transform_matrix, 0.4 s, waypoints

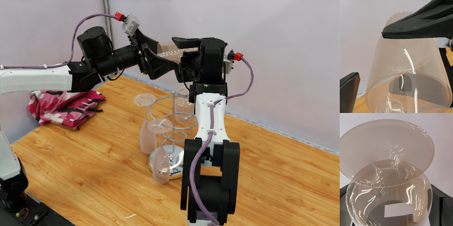R 464 35 394, 68 73 -2, -4 1 -100, 67. L 436 50 390, 75 -63 21, -65 -76 0, 92. Camera -237 -397 820, 66 43 -62, 55 -84 0
right matrix: 0.733 -0.036 0.679 0.464 -0.679 0.006 0.734 0.035 -0.030 -0.999 -0.020 0.394; gripper: 0.067
left matrix: -0.159 -0.646 0.746 0.436 0.139 -0.763 -0.631 0.050 0.977 0.004 0.211 0.390; gripper: 0.092

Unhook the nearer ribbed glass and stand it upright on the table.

right matrix: 0.733 -0.035 0.679 0.463 -0.679 0.006 0.734 0.034 -0.030 -0.999 -0.019 0.394; gripper: 0.052
left matrix: -0.170 -0.645 0.745 0.437 0.147 -0.764 -0.628 0.049 0.974 0.003 0.225 0.394; gripper: 0.093
